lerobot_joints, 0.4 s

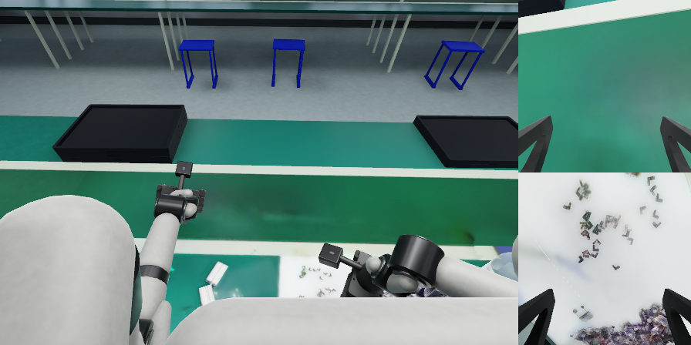R joints 10 67 -36 -147 5 70 -20, 285 -159 123, 9 15 -98, 87 -50 0, 89. L joints 6 15 1 -96 0 40 1, 580 295 108, 71 16 -68, 1 -97 -23, 89. Torso joints 720. Base. Camera 63 59 741, 70 -1 -71, 0 -100 1
{"right_j1.pos": 10.0, "right_j2.pos": 67.4, "right_j3.pos": -36.2, "right_j4.pos": -146.6, "right_j5.pos": 4.7, "right_j6.pos": 70.4, "right_j7.pos": -19.7, "right_grip.pos": 99, "left_j1.pos": 6.2, "left_j2.pos": 14.8, "left_j3.pos": 1.0, "left_j4.pos": -96.3, "left_j5.pos": -0.3, "left_j6.pos": 40.4, "left_j7.pos": 0.5, "left_grip.pos": 99, "t1.pos": 720.0, "forward.pos": 0.0, "left.pos": 0.0, "turn_left.pos": 0.0}

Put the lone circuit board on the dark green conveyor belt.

{"right_j1.pos": 10.0, "right_j2.pos": 67.4, "right_j3.pos": -36.2, "right_j4.pos": -146.6, "right_j5.pos": 4.7, "right_j6.pos": 70.5, "right_j7.pos": -19.7, "right_grip.pos": 99, "left_j1.pos": 6.2, "left_j2.pos": 14.8, "left_j3.pos": 1.0, "left_j4.pos": -96.3, "left_j5.pos": -0.3, "left_j6.pos": 40.5, "left_j7.pos": 0.5, "left_grip.pos": 99, "t1.pos": 720.0, "forward.pos": 3.9, "left.pos": 0.4, "turn_left.pos": 0.0}
